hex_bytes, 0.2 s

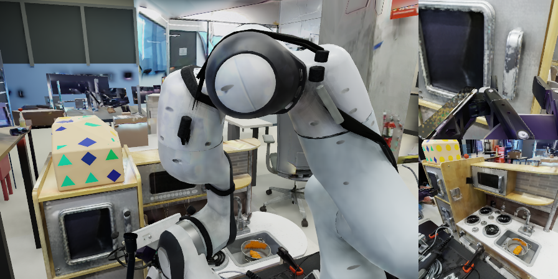R -215 481 714, -65 8 75, 75 -2 66, 47. Camera 787, 0 26 96, 100 0 0

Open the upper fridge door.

8098088897EA7FF7F0787
